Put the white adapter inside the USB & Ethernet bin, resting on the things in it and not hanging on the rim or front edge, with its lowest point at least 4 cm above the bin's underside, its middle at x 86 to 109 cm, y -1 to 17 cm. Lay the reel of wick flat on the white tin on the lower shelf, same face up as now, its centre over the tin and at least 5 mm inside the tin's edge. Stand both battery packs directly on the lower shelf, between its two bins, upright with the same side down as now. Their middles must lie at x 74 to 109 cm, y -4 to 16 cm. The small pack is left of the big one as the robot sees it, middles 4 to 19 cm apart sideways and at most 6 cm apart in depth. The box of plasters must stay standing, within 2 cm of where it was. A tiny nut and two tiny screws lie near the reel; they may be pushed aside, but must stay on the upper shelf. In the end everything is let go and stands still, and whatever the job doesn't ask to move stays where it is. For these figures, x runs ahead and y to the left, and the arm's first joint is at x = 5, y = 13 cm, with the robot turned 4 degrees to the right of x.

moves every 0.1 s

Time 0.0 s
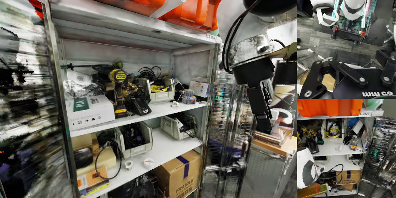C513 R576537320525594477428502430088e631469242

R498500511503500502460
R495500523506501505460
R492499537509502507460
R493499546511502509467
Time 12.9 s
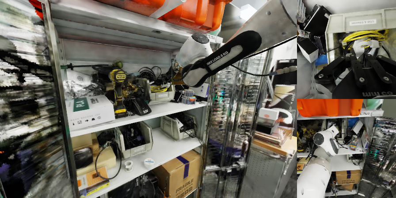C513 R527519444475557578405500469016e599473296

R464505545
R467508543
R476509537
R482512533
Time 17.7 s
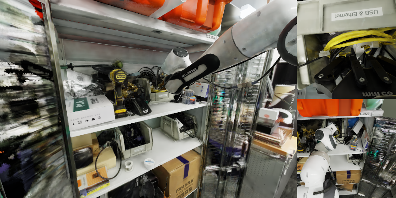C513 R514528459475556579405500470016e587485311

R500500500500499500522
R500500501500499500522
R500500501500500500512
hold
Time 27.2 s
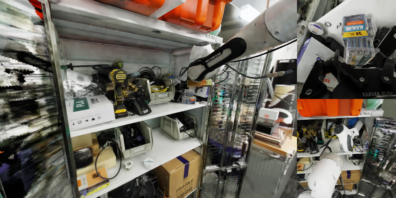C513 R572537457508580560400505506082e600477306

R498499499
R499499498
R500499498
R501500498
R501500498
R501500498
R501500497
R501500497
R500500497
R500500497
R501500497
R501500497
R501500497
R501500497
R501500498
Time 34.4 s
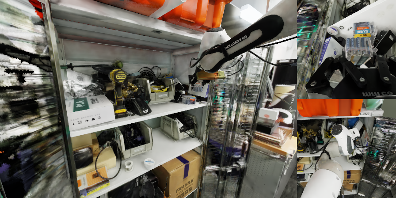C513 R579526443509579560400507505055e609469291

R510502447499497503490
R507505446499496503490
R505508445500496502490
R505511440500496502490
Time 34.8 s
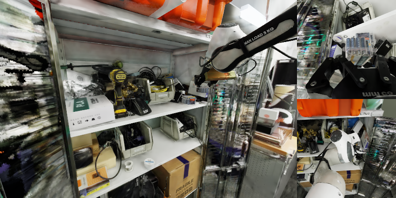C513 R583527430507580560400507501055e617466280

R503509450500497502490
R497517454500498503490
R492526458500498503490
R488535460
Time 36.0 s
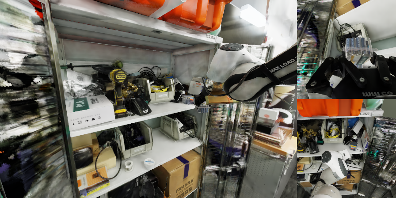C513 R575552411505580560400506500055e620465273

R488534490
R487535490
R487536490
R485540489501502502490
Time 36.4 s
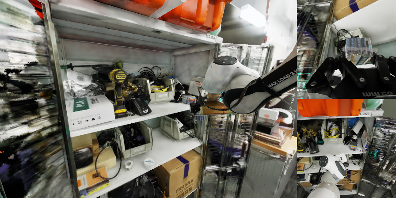C513 R571563409506580560400507501055e616465278

R489533490
R488535491
R487536491500502502490
R484540491
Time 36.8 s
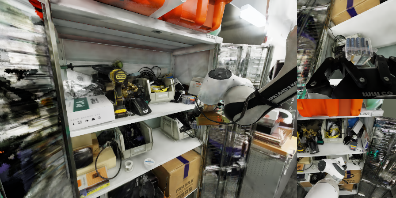C513 R567574407506580560400506502055e612467283

R487532492
R484533496
R481533501500500501490
R477536503500499501490
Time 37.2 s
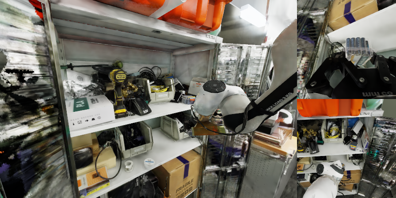C513 R563583405506580560400506502055e609468288

R480529503
R477530507500498502490
R473530510500496502490
R469533513500495502490
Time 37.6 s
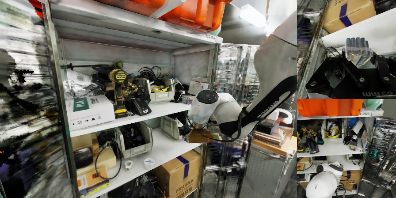C513 R557594407504580560400507499055e603472297

R474526510500496502490
R471526513500495502490
R468525517500493502490
R464526520500491502490
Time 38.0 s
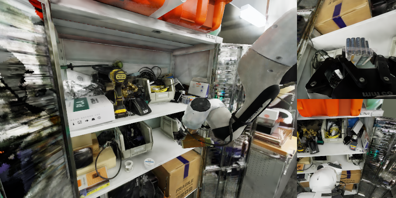C513 R550601410501580560400507493055e599477304

R471521516500493502490
R470521518500492502490
R467521520500491502490
R463522524500490502490
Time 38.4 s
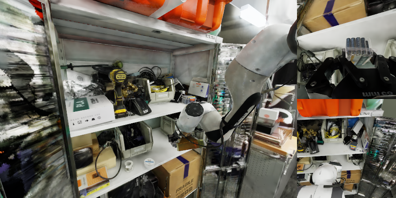C513 R543608416496580560401507485055e594483312

R470518519500492502490
R469520520500491502490
R468522522500490501490
R469520521500490501490
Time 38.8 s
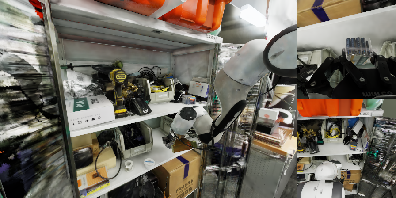C513 R534615423490580560403507475055e589492320

R471521519499491502490
R475522517499492502490
R483516512499495502490
R487515510499496503490
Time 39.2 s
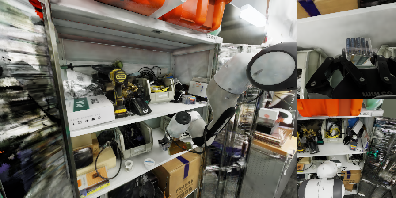C513 R528622427487580559405508469055e586499325

R489513508499497503490
R492509506499498503490
R494508505
R495507503
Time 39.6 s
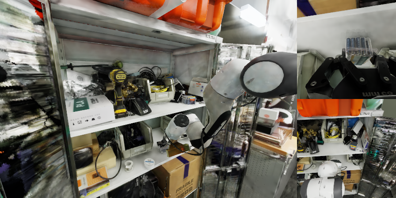C513 R526626429486580559406507467055e585503327

R495507502
R496507502
R496504501499500503490
R497504501499500503490
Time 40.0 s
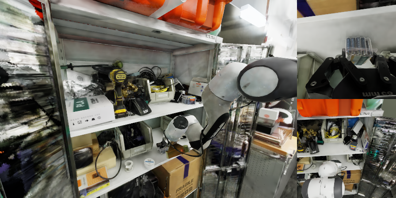C513 R525628429485580558406508466055e584506329

R497504501499501503490
R497503501499501503490
R498501500499501503490
R499501499498501503490
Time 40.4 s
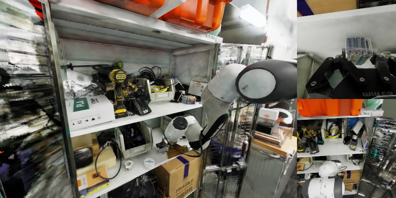C513 R524629430485580559406508466055e584507329

R499501498498501503490
R499501498498501503490
R499501498498501503490
R499501498498501503490
R499501498
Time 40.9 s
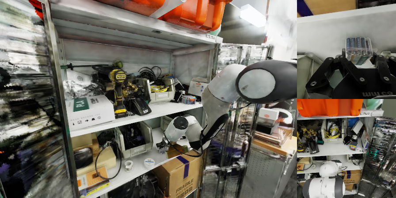C513 R524629430484580558406506466055e584507330

R499501498
R499501498
R499501498
R499501498
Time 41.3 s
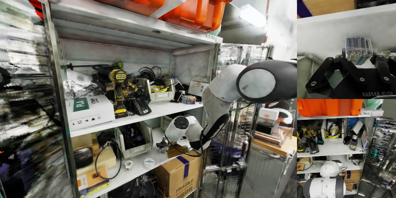C513 R524629430483580558406505466055e585507330

hold
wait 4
R500501499500500499520
R500501499500500499520
R501501499500500499520
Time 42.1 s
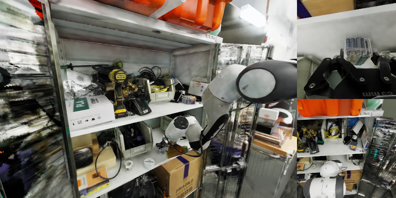C513 R524630430483580557406504466067e585507330

R501500499500500499513
R502499500
R502498501
R502498501
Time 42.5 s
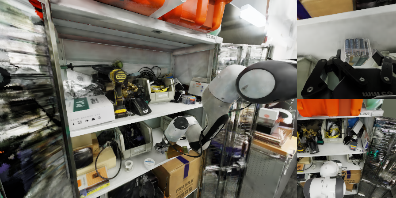C513 R523630429483580557406504467075e585507330

R502498500
R503499500
R503499500
R502499500
R502498501
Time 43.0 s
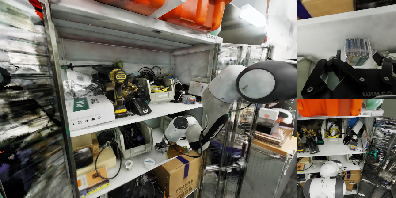C513 R524630429483580557406504466075e585507330

R503489494
R504480486
R507469478
R509461473
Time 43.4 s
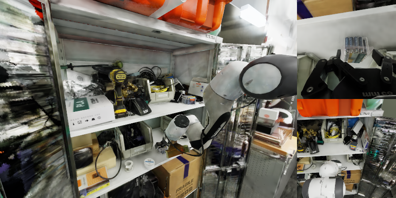C513 R524626427483580557406504466075e586503327

R521455470501504499500
R533453469501508498500
R547451468501512497500
R555449466501515497500
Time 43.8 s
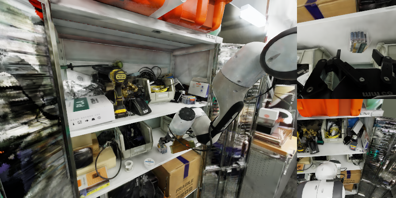C513 R530615421487580558405507470075e589492320

R559447466501516497500
R559445465501516497500
R557441468501514497500
R554438472500512497500
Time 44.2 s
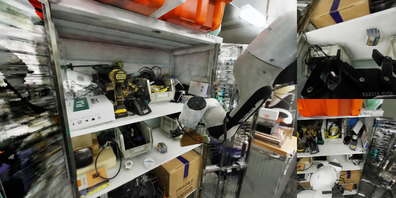C513 R548598413501580560401511487075e599477305

R550434479500509498513
R546431485501506498513
R540427493501503498510
R535426498
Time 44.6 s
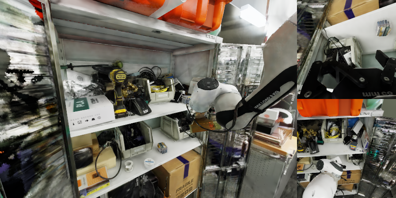C513 R561579410507580560401513494088e608469289

R530424504501499498500
R526424508501497498500
R524424511501496498500
R523424514501496498500
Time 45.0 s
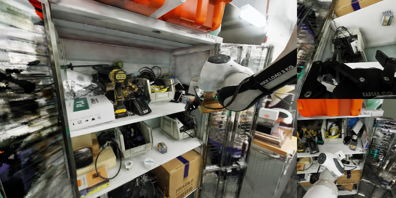C513 R568560411507580560401514493088e614466278

R519426525502496499500
R515428536502496500500
R506446546501497502500
R499463553501498503500
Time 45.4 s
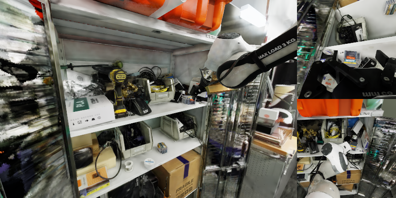C513 R575538418504580560401513489088e618465274

R494477555500498503500
R491488548
R490493546501499501500
R490494542501500502500
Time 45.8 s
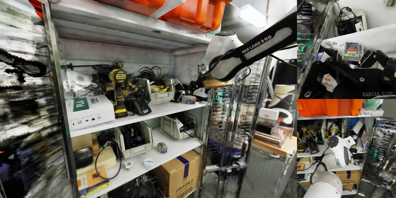C513 R575535428501580559401510488088e615466281

R490494539
R492493536
R493493533502500501500
R494493529
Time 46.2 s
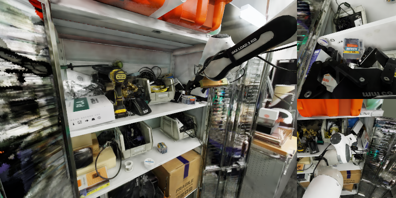C513 R573536434499581559401508488088e612467287

R495493524
R495493523502500501500
R496493523
R496493524
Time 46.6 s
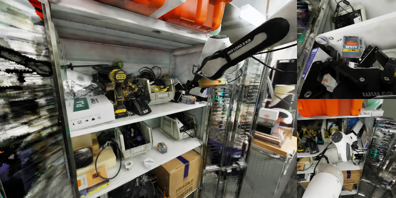C513 R572536437498581559401507488088e611468289

R496493524502500501500
R497493521
R498494519
R499493516
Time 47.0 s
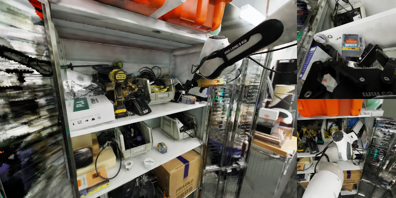C513 R572536439497581559401506487088e610469291

R499493515
R499493514
R499494514
R499495513
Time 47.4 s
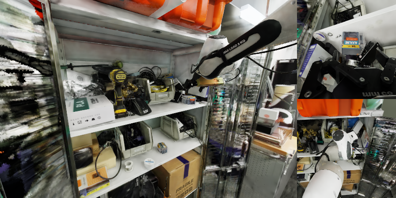C513 R572535441497580559401506488088e610469291

R500498509
R500499506
R500500502
R501499500
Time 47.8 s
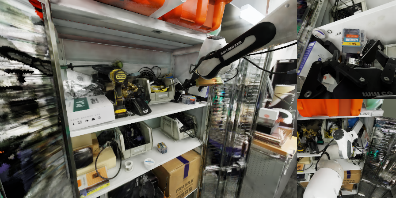C513 R571534443498580560401507488088e609470293

hold
R501499498
R500500498
R500500498
R499500498
R499500498
R499500498
R499500498
R499500498
R500500498
R500500498
R500500498
R500500498
R500500498
R501500498
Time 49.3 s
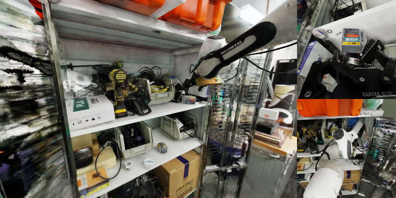C513 R571534443498580560401507488088e609470293

hold
hold
hold
hold
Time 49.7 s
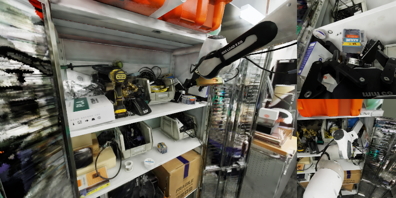C513 R572534443498580560401506488088e609470293

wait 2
R499506505
R499512510
R499517514
R498520518
R498520519
